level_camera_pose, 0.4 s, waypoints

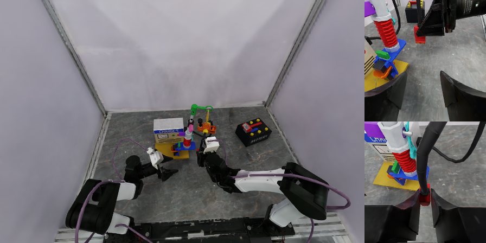R 78 756 451, -30 24 92, 95 13 27, 18. L -55 761 386, 92 4 39, 39 -1 -92, 66. Camera 893, -1 76 66, 100 2 0
R520689363470524592595513527018 L486690347592504539539499408066

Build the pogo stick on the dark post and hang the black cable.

R529686363472525593596504528000
